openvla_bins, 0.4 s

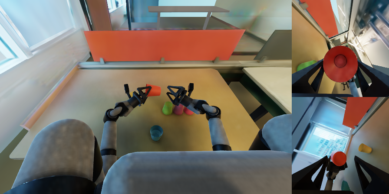R 134 -36 644, -78 -53 34, 11 42 90, 75. L 15 -35 639, 75 -58 32, 11 -36 -93, 75. Base. Camera 683, 0 -70 -72

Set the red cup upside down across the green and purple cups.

124 128 126 126 118 141 215 137 126 126 120 141 119 198 128 128 128
